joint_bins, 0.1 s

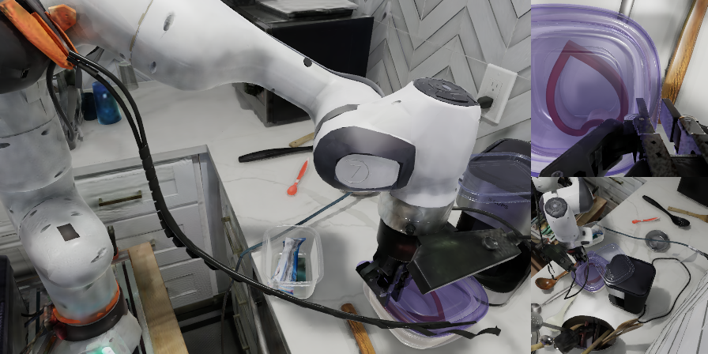R joints 17 -1 -51 -121 0 122 -121, 450 -308 95, 0 -1 -100, -100 7 0, 19. Camera 118 -554 592, 35 74 -58, 90 -44 -2

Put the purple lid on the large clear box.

128 128 128 128 128 128 128 0
